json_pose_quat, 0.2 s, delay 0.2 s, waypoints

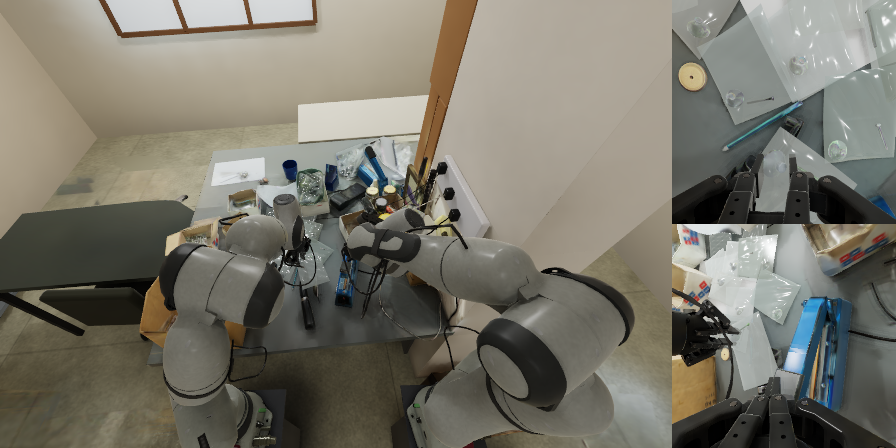R 444 -53 222, 24 46 -85, -7 -87 -49, 0. L 520 145 99, -1 -2 -100, 77 -64 0, 26. Camera -114 -21 1082, 64 1 -77, -2 -100 -3
{"right": {"position": [0.444, -0.053, 0.222], "rotation": [0.248, -0.961, 0.064, -0.107], "gripper": 0.000}, "left": {"position": [0.520, 0.145, 0.099], "rotation": [0.005, 0.906, 0.424, -0.008], "gripper": 0.026}}

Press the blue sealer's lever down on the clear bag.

{"right": {"rotation": [0.247, -0.961, 0.068, -0.107]}, "left": {"position": [0.503, 0.134, 0.102], "rotation": [0.001, 0.868, 0.497, -0.004], "gripper": 0.000}}
